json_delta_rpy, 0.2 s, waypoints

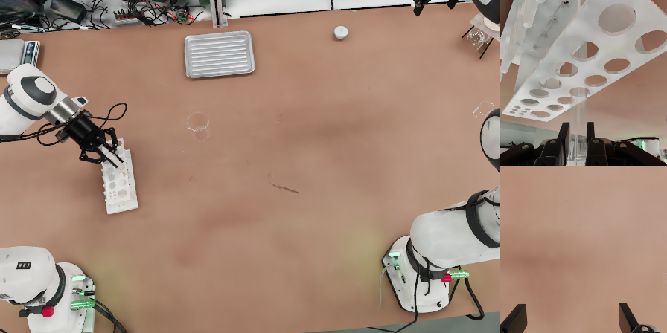R 549 -545 452, -3 0 -100, 17 -99 -1, 88. L 345 343 136, -54 -58 -61, 73 -68 0, 18. Camera -163 -25 1223, 39 -3 -92, -8 -100 -1

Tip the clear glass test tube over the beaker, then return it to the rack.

{"left": {"position": {"x": 0.5, "y": 0.1, "z": -2.7}, "rotation": {"roll": 0.5, "pitch": -0.8, "yaw": 0.0}, "grip": 0.47}}
